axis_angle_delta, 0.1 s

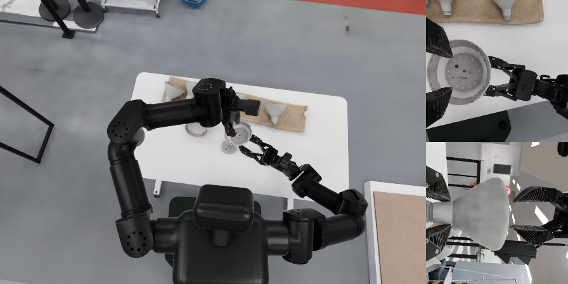R 400 -100 213, 48 87 13, 87 -49 7, 33. L 414 -64 322, -11 -29 -95, -96 28 3, 45. Camera 13 33 1354, 31 -1 -95, 2 -100 1

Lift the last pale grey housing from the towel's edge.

right position: 1.0 -0.6 -0.2; rotation: -0.53 0.64 -0.56 2.8; gripper: 0.0
left position: -0.3 1.5 -0.5; rotation: -0.59 -0.25 0.76 2.9; gripper: 4.5
